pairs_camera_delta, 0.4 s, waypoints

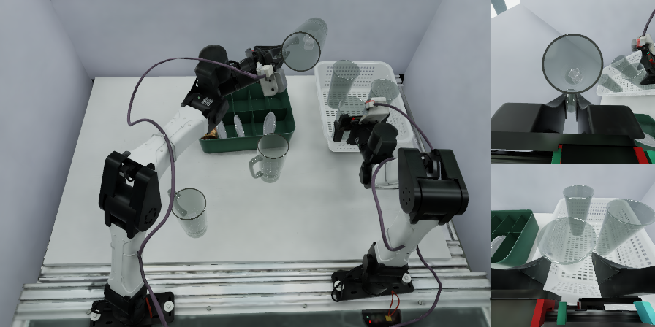R 319 -128 1047, -11 -77 63, 99 -8 8, 87. L 92 -262 804, 91 -42 5, 34 81 48, 13. Camera 928, 1 -54 -84

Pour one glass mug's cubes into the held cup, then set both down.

R: position x=-5 y=-11 z=-2 rotation rx=+0.9 ry=+0.2 rz=-0.8 grip=+1 | L: rotation rx=+0.1 ry=+0.1 rz=+0.0 grip=-13
